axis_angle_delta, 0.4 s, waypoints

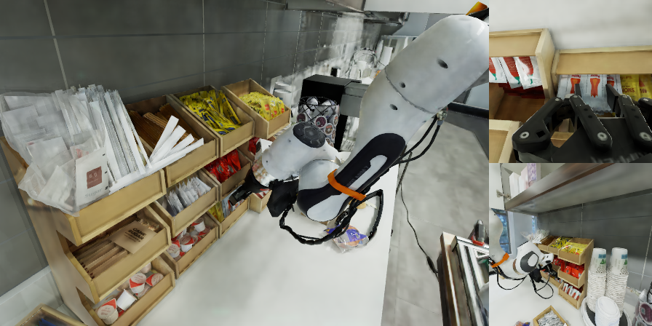R 697 68 80, 57 -17 -80, 18 98 -9, 40. Camera 371 656 557, 41 -78 -47, -87 -49 5

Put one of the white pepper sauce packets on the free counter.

position: -0.6 0.1 2.3; rotation: -0.05 -1.00 -0.01 9.9; gripper: 0.0
